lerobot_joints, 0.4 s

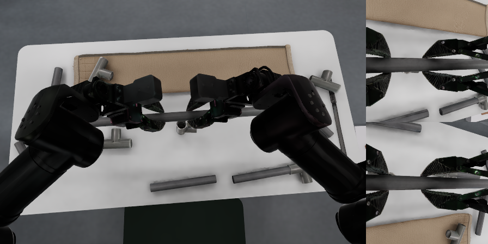R joints -56 -27 54 -96 2 50 76, 488 -2 171, -3 54 -84, 100 6 0, 27. L joints -55 40 -52 -106 7 56 -69, 483 80 173, 4 -53 -85, -99 -10 1, 27. Camera 318 39 842, 22 -3 -97, -2 -100 3
{"right_j1.pos": -56.1, "right_j2.pos": -26.8, "right_j3.pos": 53.7, "right_j4.pos": -96.0, "right_j5.pos": 2.2, "right_j6.pos": 49.5, "right_j7.pos": 75.5, "right_grip.pos": 28, "left_j1.pos": -54.7, "left_j2.pos": 40.1, "left_j3.pos": -52.1, "left_j4.pos": -105.8, "left_j5.pos": 7.3, "left_j6.pos": 56.5, "left_j7.pos": -69.1, "left_grip.pos": 29}

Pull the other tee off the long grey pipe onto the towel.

{"right_j1.pos": -56.0, "right_j2.pos": -26.8, "right_j3.pos": 53.6, "right_j4.pos": -96.4, "right_j5.pos": 2.2, "right_j6.pos": 50.2, "right_j7.pos": 75.2, "right_grip.pos": 49, "left_j1.pos": -54.6, "left_j2.pos": 39.9, "left_j3.pos": -52.1, "left_j4.pos": -105.8, "left_j5.pos": 7.3, "left_j6.pos": 56.4, "left_j7.pos": -68.9, "left_grip.pos": 0}
